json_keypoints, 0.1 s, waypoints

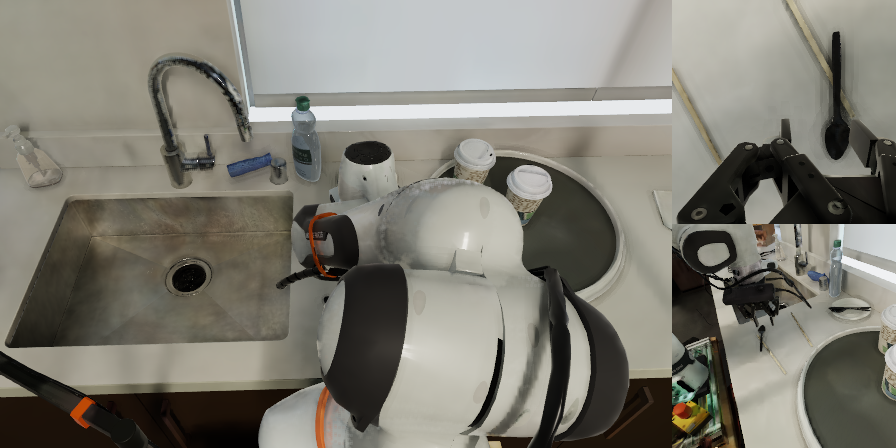R 337 -29 66, 1 0 -100, -90 44 -1, 54. Camera -241 36 913, 65 -2 -76, -4 -100 0
{"arm": {"points": [335.1, -29.3, 186.1, 369.7, -45.5, 66.6, 303.8, -12.9, 65.7]}}

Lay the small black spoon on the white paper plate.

{"arm": {"points": [310.4, -24.7, 185.1, 345.7, -37.9, 65.3, 276.2, -11.3, 65.0]}}
